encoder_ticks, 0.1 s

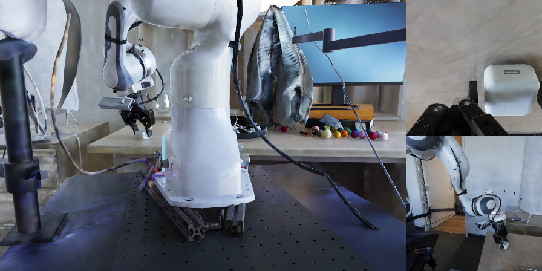R joints 25 41 -12 -112 -30 161 82, 639 122 19, 25 -22 -94, 65 76 0, 60. Camera -657 99 260, 97 -15 -20, -16 -99 -2
2327,2513,1906,776,1706,3878,2986,60

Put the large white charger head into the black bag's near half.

2327,2513,1906,776,1706,3878,2986,55
